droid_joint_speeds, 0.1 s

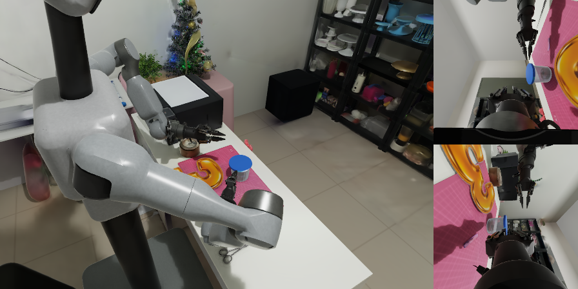R joints 6 51 -111 95 -3 -23 58, 469 -8 100, 70 71 -10, 7 7 99, 13. L joints -19 -33 113 -103 10 18 -59, 485 135 188, 76 -65 0, 0 0 -100, 23. Camera 20 -681 926, 36 68 -64, 88 -47 0

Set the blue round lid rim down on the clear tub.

[0.10, -0.24, -0.15, 0.26, -0.14, -0.06, 0.08, 0.87, 0.00, 0.00, 0.00, 0.00, 0.00, 0.00, 0.00, 0.73]
